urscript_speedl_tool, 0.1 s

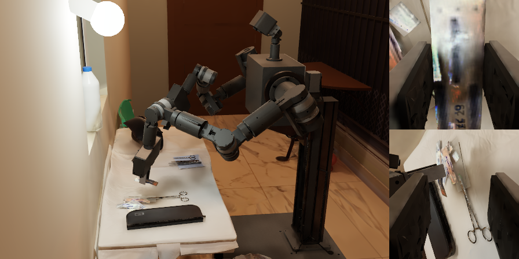R -122 608 1722, -44 64 -63, 21 76 62, 27. L -194 751 1503, -16 95 26, 31 -21 93, 23. Camera 833, 0 34 94, 100 0 0

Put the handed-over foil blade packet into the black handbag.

speedl(in_tool([0.000, 0.000, 0.000, 0.00, 0.00, 0.00]), a=5) # right
rq_move(180) # right
speedl(in_tool([0.050, 0.200, -0.041, -0.57, -0.05, -0.15]), a=5) # left
rq_move(195) # left
